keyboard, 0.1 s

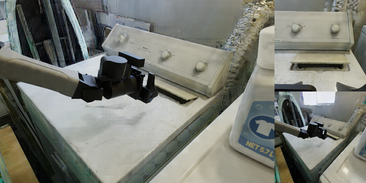R 29 369 585, 70 22 68, 70 1 -72, 73. Camera 437, -2 53 84, 100 3 0

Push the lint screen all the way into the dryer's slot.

esc
